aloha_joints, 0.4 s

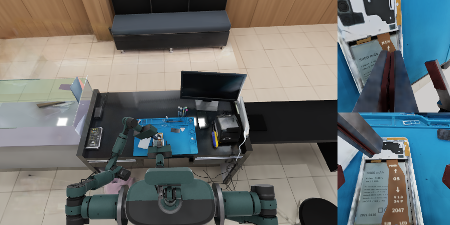R joints 114 -133 36 40 -57 -65 -105, 466 73 48, 84 5 -54, 6 -100 0, 86. L joints -121 -107 108 -76 -29 95 -29, 504 100 53, -2 -59 -80, -2 -80 59, 0. Camera -156 -13 1316, 57 1 -82, -2 -100 -3
[-2.112, -1.865, 1.891, -1.323, -0.515, 1.655, -0.507, 0.00, 1.985, -2.317, 0.630, 0.699, -0.996, -1.129, -1.826, 1.00]

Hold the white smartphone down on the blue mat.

[-2.115, -1.868, 1.895, -1.310, -0.511, 1.643, -0.500, 0.00, 1.994, -2.323, 0.621, 0.660, -1.002, -1.117, -1.794, 1.00]
